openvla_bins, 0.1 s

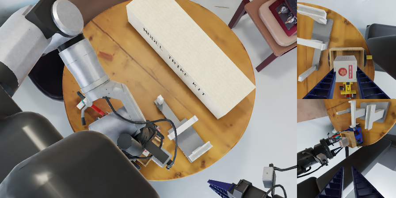R 169 225 1012, -70 -33 64, 31 66 68, 21. L -10 141 1139, 24 33 91, -62 77 -11, 41. Camera 1312, 0 -16 -99

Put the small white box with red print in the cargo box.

128 128 128 128 128 128 53 128 128 132 128 128 128 86
